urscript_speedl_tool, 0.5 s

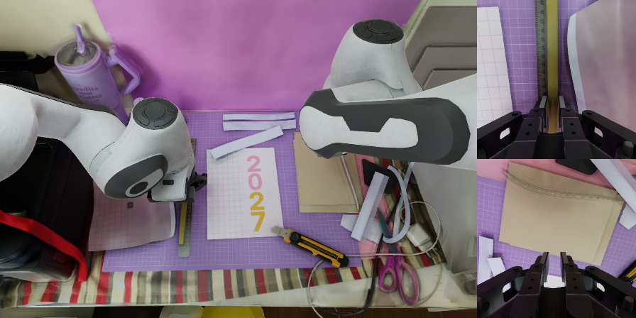R 199 630 371, 0 100 0, 24 0 -97, 16. L -131 729 300, -1 100 1, -100 -1 -1, 12. Camera 757, 1 88 47, 100 -1 0

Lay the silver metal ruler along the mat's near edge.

speedl(in_tool([0.000, 0.000, 0.000, 0.00, 0.00, 0.00]), a=5) # right
rq_move(207) # right
speedl(in_tool([-0.002, 0.002, -0.050, -0.01, 0.01, 0.00]), a=5) # left
rq_move(255) # left
